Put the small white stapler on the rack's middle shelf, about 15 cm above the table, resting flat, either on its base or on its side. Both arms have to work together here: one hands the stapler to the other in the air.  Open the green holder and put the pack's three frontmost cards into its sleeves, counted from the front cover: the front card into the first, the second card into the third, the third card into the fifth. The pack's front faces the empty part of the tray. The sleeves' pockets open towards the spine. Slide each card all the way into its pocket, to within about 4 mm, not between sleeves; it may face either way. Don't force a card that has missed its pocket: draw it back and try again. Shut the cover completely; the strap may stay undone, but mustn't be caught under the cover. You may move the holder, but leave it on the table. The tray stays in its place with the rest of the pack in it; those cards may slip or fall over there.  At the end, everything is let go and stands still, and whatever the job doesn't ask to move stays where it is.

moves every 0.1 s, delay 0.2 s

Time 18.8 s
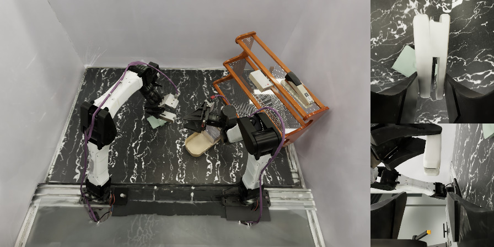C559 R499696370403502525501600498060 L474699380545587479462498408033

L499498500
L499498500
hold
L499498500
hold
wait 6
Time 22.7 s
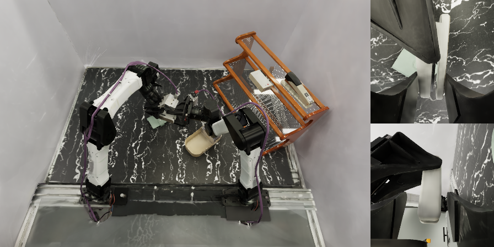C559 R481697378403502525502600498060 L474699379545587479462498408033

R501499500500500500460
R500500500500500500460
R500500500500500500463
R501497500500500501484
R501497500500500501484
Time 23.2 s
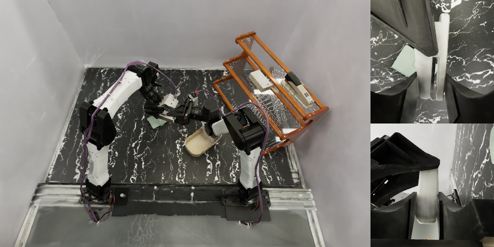C559 R481697378403503525502600497028 L473699379545587479462498408033

R501497500500500501484
R500497500
R500497500
R501497500
R501498500
R500497500
R500498500
R500498500
R500498500
R500498500
R500498499
R500498500
R500498500
R500498500
R500498500
R500498500
R500498500 L500500500500501500534
R500498500 L500500500500501500534
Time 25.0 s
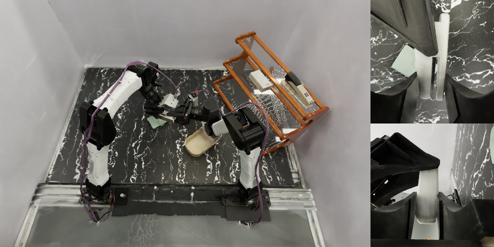C559 R481697378403503525502600497028 L473699379545587479462498407033

L500500501500501500526
R500502500
R500504500
R500504500
R500503500
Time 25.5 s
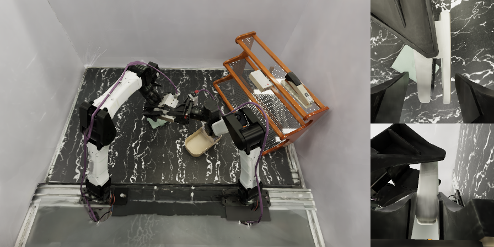C559 R481696378403501525500600498028 L473699379545587479462498408066

R500503500
R500503500
R500503500
L500502500
L500503500
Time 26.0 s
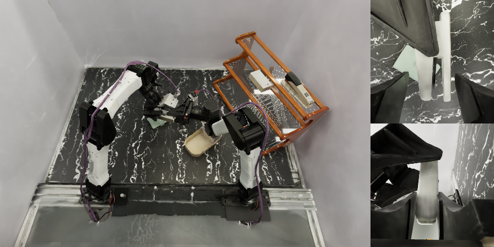C559 R481697378403502525501600497028 L474698380545587480461499408066

L500502500
hold
hold
hold
hold
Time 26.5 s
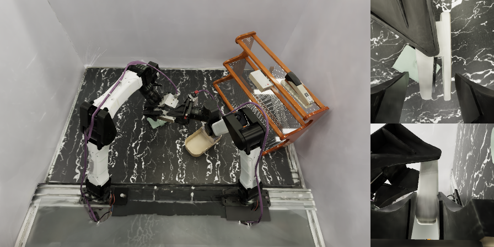C559 R481697378403502525502600497028 L474698380545587479461498408066

R505499498 L493490503501498503500
R509499496 L485479506503496507500
R514498494 L482475508503491509500
R518497491 L479477506502488511500
R523493491503505495490 L480488504499481510500
R526489491505510489490 L481496504497475509500
R528487490507514483490 L485503505496471508500
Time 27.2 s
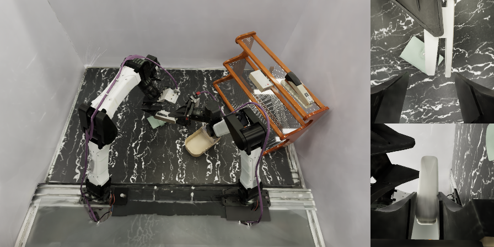C559 R484698378404504527503600495028 L471690382541590487467501406066

R530490493507517480490 L488504506497468507500
R532501496504519477490 L491505508499467506500
R534514497500521475490 L493503510501467505500
R535521497497521473490 L494499511503467504500
R536522496497522473490 L496495511505467503500
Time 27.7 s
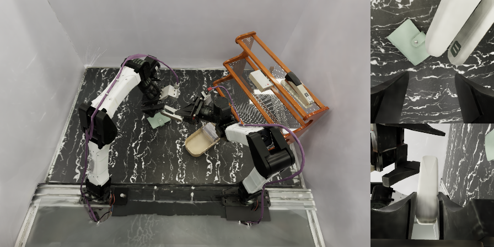C559 R493685374412515544521597508028 L468695383535593491499491400066

R536520495498521473490 L496493511506467503500
R537518495499521473490 L496492511506467503500
R535516493499521474490 L497492511506467503500
R534512494500521474490 L498493510506467503500
R535505496501521475490 L498494509505468503500
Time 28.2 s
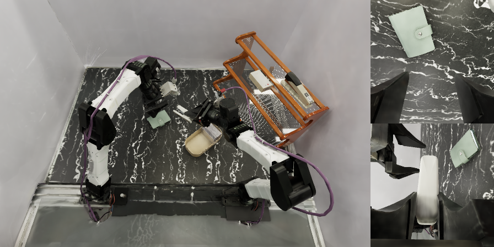C559 R506686372433536565549587501028 L466697386529596502534491406066

R536500498503521475490 L498494510506468503500
R537497499504521475490 L498494510506468503500
R538498499504522475490 L498496510506467503500
R540498499504522475490 L500500509505467503500
R542497499504523475490 L501503508504467502500
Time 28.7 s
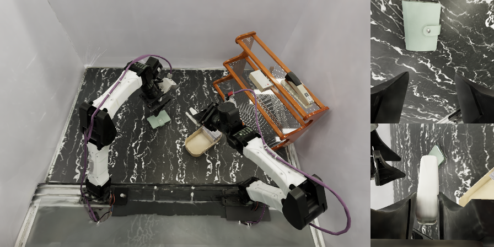C559 R516685368461548578570571492028 L465699387521597511564495424066

R546496499505523475490 L502506508503467502500
R548495499505523475490 L503510507503467501500
R550495499506523475490 L503513508502467501500
R551495499506524475490 L504517508501467501500
R551494498506524475490 L504517509501467502500
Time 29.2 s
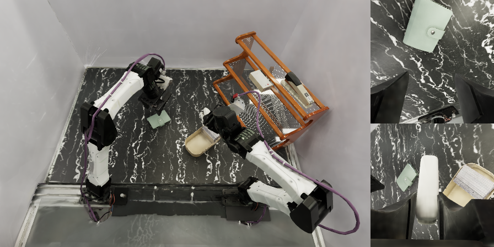C559 R529683366493550586583550478028 L466701388514598516587496450066

R552493497506524475490 L504519509501467502500
R553491497507524475490 L504520508501467502500
R553491496507523474490 L504519508502467502500
R552490495507523474490 L504519507502467502500
R552490494506523473490 L504519508502467503500
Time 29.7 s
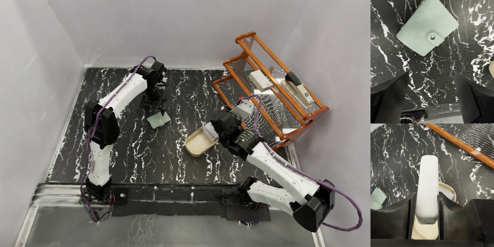C559 R544681365526542587587530460028 L467706388506598516599496484066

R551492493506523473490 L503520507501468503500
R549494492505522474490 L503519508501469503500
R540498493503518477490 L501514507502475503500
R536502493502516479490 L501510507503478503500
R532502494501515481490 L500507507503481502500
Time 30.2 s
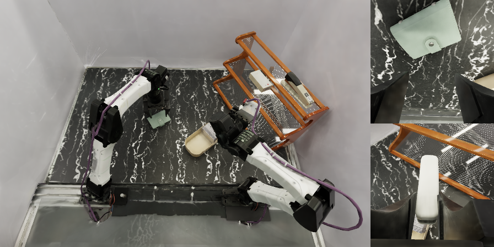C559 R559676363553525581582512443028 L469713388499599514598499519066

R530501495502514483490 L500507506503483503500
R526499495502513486490 L499508506503485503500
R522499496502511487490 L498507506503487503500
R518499496502509490490 L498505505503490503500
R514501496501508492490 L498507505502488503500
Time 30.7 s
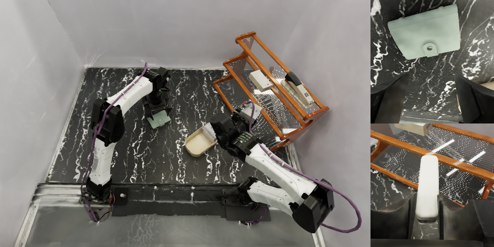C559 R566676362563516576576502436028 L470714389497599513594498534066

R512501496501506493490 L498510505502485504500
R510502497500506494490 L499512505501482504500
R509503497500505495490 L498510505502484504500
R509504497500505495490 L498506504502489504500
R508504497500505495490 L497501504503493504500
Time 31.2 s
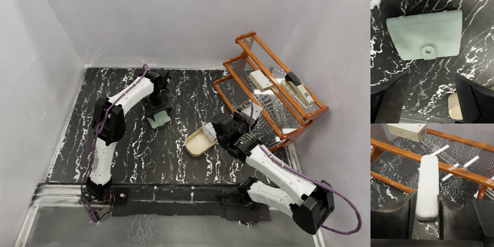C559 R567675362565514575575501434028 L471718389495599511589500546066

R507504497499504496490 L497500504503496504500
R504503498499503497490 L496500504503497504500
R502502499 L496500504503497504500
R501503499 L497500504503498503500
R501502499 L498499503502499502500
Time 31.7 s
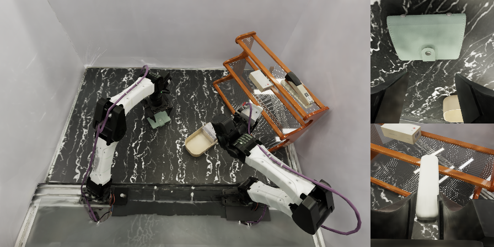C559 R569675361569511572572498431028 L470718389492599511586501551066

L499499502
hold
hold
hold
hold
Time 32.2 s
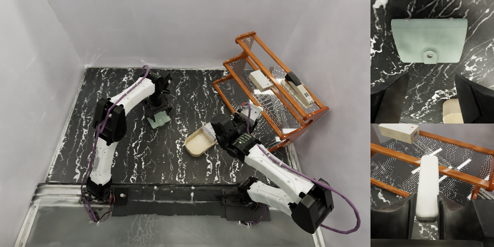C559 R569676361569511572572497431028 L470718390490599513586502552066

hold
hold
hold
R512500509501504500490 L500507500500500500470
R525499517502509499490 L499514501500500499470
R523499517502508500490 L499514500500500500478
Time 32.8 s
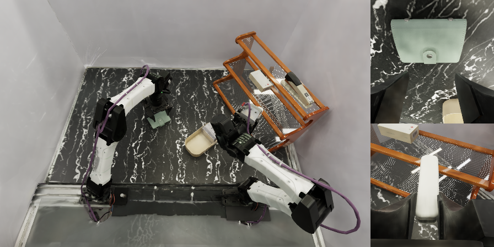C559 R572676361572510569569497428028 L470718390490599513586501552048

R521497522502506500490 L498519499
R519496527503505500490 L497521499
R515500524502503500490 L497519499
R519502525502503500490 L497519499
R520501527503501500490 L497518500
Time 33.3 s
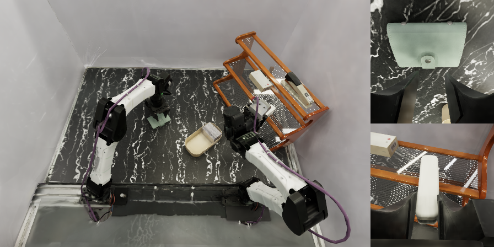C559 R584677366583508556556495417028 L470722390491599513586501552037

R528503529505502500490 L497518499
R531506529504502499490 L496519498
R518503524504498500490 L496516498
R513499524505496500490 L496513498
R510498522506496500490 L496510498
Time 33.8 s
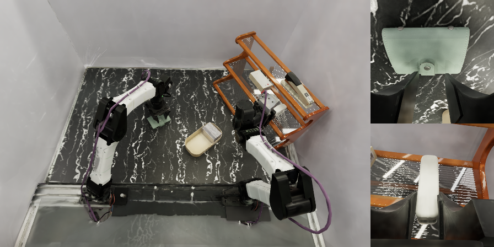C559 R597681372588508546546494412028 L470725391491599514586501552037

R512500521506497499490 L496509497
R508500517504497499490 L496509497
R504500516505496499490 L495509496
R503499514505495500490 L496507497
R504501514504495500490 L498504498
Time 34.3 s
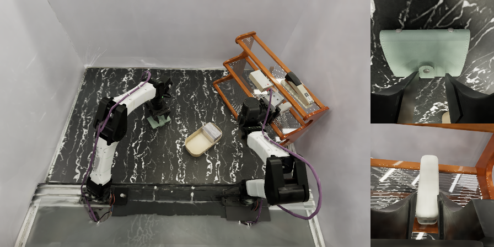C559 R602682375590506544544495410028 L470726390491599514586501552037

R504503513503495500490
R501504512503495500490
R499505512503494500490
R499505511503494500490
R498503510503494500490
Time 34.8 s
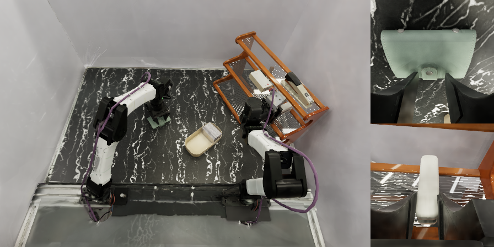C559 R605685377590506543543496410028 L469727390490599513586502552037

R497501510503495499490
R496501509502495499490
R496500509501495499490
R496500507501495500490
R496500507501495500490
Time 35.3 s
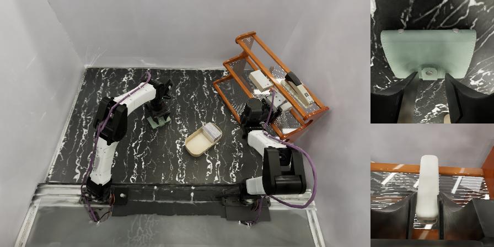C559 R606686378590505543543497410028 L469727390490599513586502552037

R496500507501495500490
R496500506501495500490
R497500505501496500490
R498500504
R499500502
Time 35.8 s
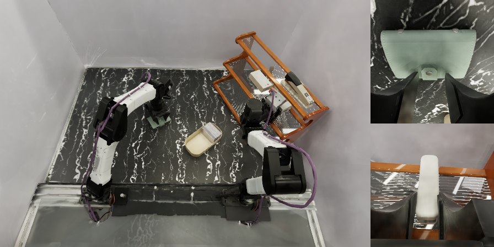C559 R605686378589505546546498411028 L469727390490599513586502551037

hold
hold
hold
hold
R500500499500501500522 L498501501500501500473
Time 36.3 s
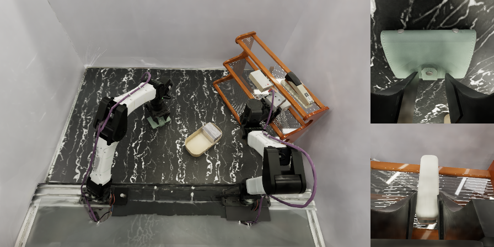C559 R605686379588505547547498412028 L469727390490599513586502551037

R500500499500501500522 L497501502500501499473
R500500500500500500520 L496501501499500500481
L497500501500500500489
L497500501500500501489
L497500501500500501489
